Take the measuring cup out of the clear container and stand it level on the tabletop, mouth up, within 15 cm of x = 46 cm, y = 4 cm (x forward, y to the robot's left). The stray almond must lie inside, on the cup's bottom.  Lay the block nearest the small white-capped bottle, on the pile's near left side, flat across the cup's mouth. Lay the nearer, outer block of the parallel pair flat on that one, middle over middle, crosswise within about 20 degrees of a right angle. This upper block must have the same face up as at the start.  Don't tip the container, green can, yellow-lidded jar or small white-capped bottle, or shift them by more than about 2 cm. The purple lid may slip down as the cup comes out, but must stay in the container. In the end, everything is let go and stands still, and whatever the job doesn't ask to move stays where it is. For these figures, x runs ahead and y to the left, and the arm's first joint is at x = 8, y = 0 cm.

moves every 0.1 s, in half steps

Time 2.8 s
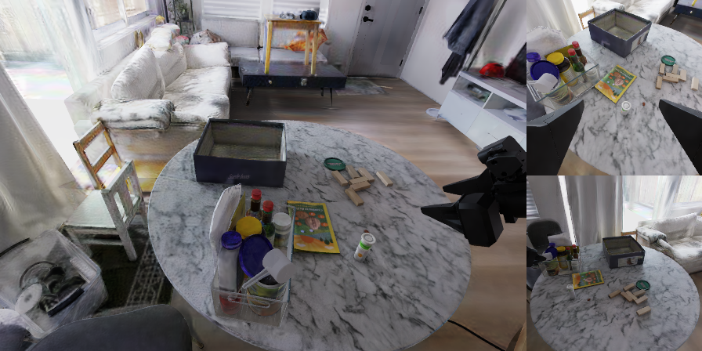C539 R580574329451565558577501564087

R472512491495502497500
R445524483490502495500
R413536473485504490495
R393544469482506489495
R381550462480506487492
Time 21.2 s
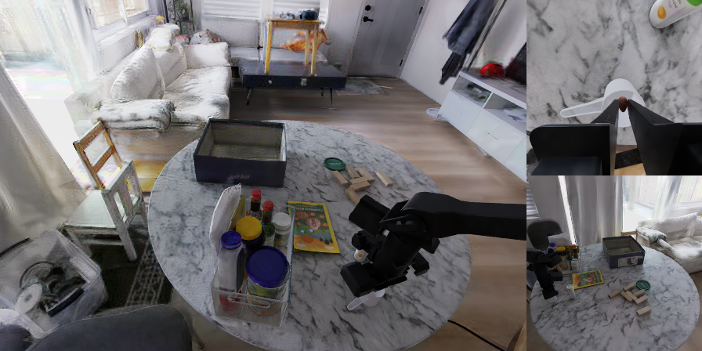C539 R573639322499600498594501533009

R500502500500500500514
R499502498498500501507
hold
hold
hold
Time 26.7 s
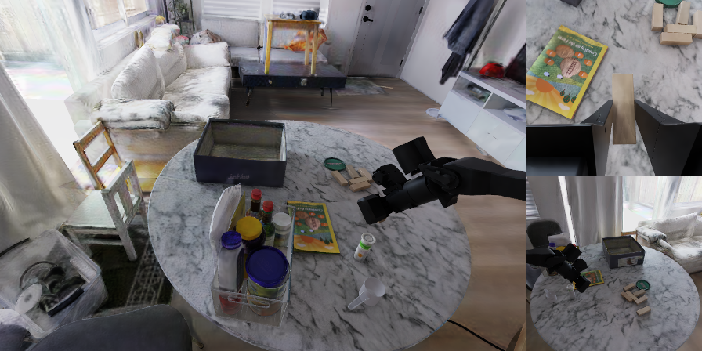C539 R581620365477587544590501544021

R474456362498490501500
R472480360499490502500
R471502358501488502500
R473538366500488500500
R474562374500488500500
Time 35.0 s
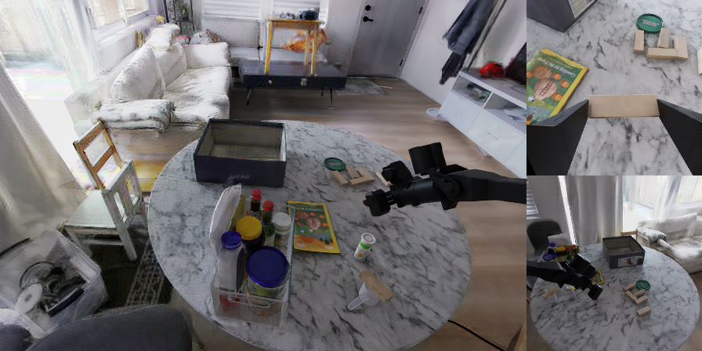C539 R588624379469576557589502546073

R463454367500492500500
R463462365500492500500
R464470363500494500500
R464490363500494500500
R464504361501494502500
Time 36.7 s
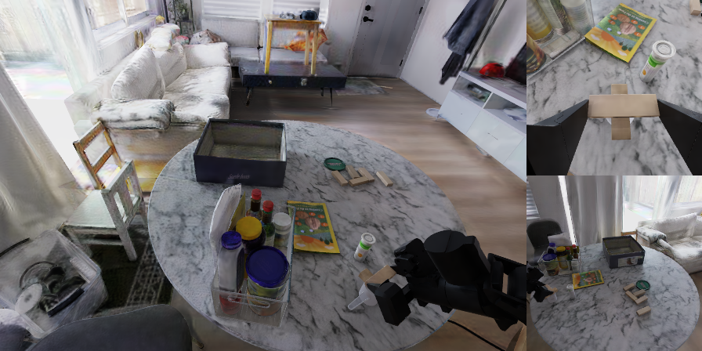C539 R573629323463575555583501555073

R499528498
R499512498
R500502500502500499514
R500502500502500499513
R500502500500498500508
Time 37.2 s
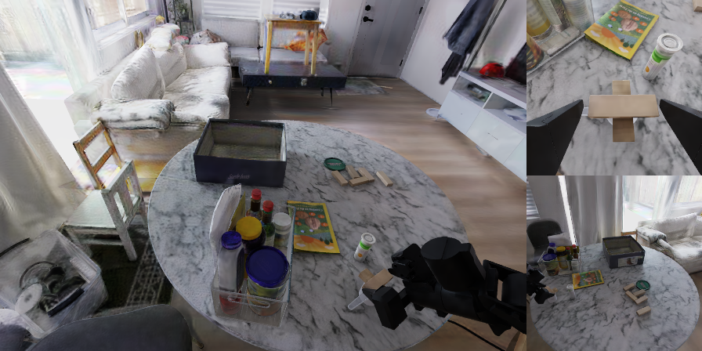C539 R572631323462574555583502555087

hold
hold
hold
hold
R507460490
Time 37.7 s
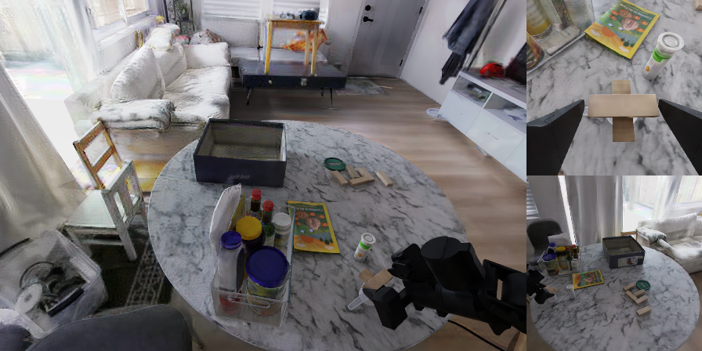C539 R572630323462574555583502556086

R515418479
R519402472
R520412469
R513450482
R504482493
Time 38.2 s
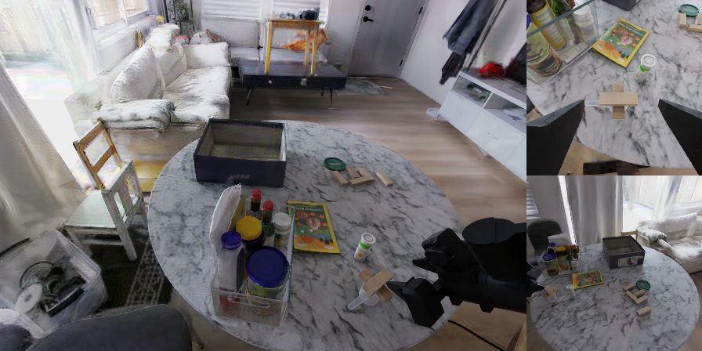C539 R576613317462575555583501556086

hold
hold
hold
hold
hold
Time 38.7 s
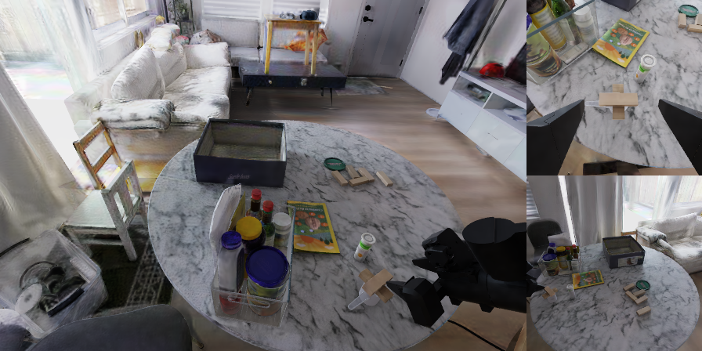C539 R576613317462575555583501556086

hold
hold
hold
hold
hold
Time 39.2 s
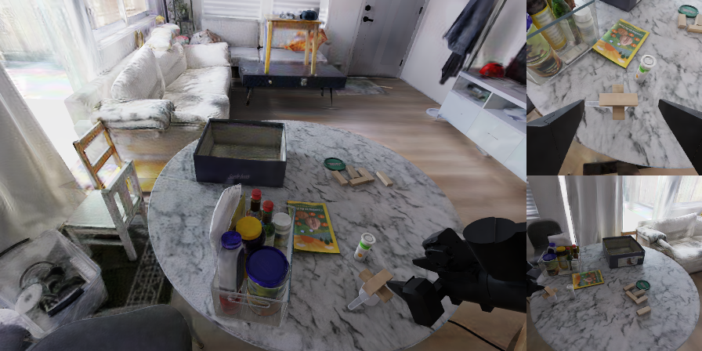C539 R576613317462574555583501556086

hold
hold
hold
hold
hold
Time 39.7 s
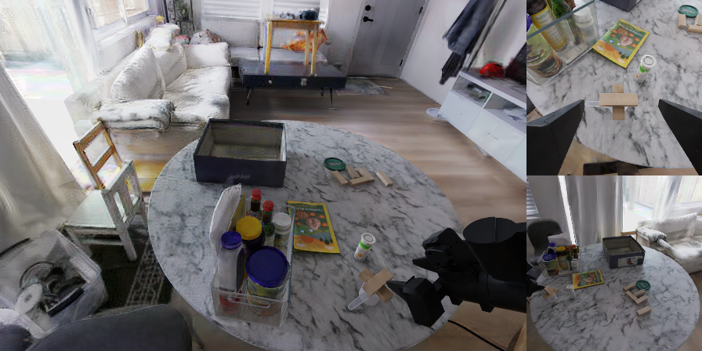C539 R576613317462574555583501556086

done
